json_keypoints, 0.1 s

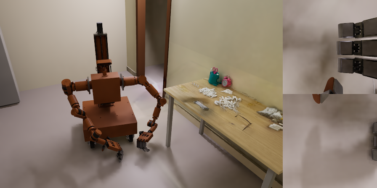R 455 -71 -642, -6 -70 -71, -69 -49 53, 114, tips -128 -30 148, -227 -162 108, -204 -193 98, -176 -221 95. L 461 304 -656, -1 14 -99, 100 2 -1, 24, tips -136 66 122, -121 93 121, -96 119 121, -73 143 109. Base. Camera 2227 -139 987, -86 21 -47, 24 97 0
{"right": {"points": [462.6, 12.5, -556.6, 501.7, -38.7, -678.0, 409.2, -104.0, -606.3], "thumb": [-128.0, -29.7, 147.5], "index": [-226.8, -161.9, 107.9], "middle": [-204.2, -193.0, 98.4], "ring": [-175.9, -220.8, 95.2]}, "left": {"points": [462.4, 287.5, -537.3, 482.9, 304.7, -656.3, 439.3, 303.7, -655.9], "thumb": [-135.7, 66.2, 121.9], "index": [-120.7, 93.2, 120.7], "middle": [-96.4, 118.8, 120.7], "ring": [-72.6, 142.7, 109.5]}, "base": [0.0, 0.0, 0.000]}

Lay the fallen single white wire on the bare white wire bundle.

{"right": {"points": [463.3, 13.9, -544.4, 501.7, -37.0, -666.2, 410.1, -102.8, -593.9], "index": [-226.9, -161.9, 107.8], "middle": [-204.8, -194.4, 102.4], "ring": [-176.3, -221.1, 94.9]}, "left": {"points": [461.8, 287.7, -538.8, 481.6, 304.7, -657.8, 439.0, 303.8, -657.4], "thumb": [-135.5, 66.1, 122.1], "index": [-121.0, 93.5, 120.8], "middle": [-96.7, 119.1, 120.7], "ring": [-72.7, 142.8, 109.5]}, "base": [0.1, -0.1, 0.000]}
